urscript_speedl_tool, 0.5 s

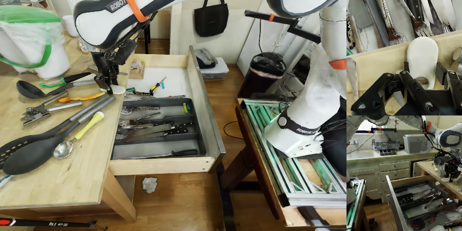R -227 406 497, 0 100 0, -17 0 -98, 48. Camera 419, 4 75 66, 100 -5 0

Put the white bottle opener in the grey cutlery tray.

speedl(in_tool([0.009, -0.001, -0.073, 0.00, 0.00, 0.00]), a=5)
rq_move(235)
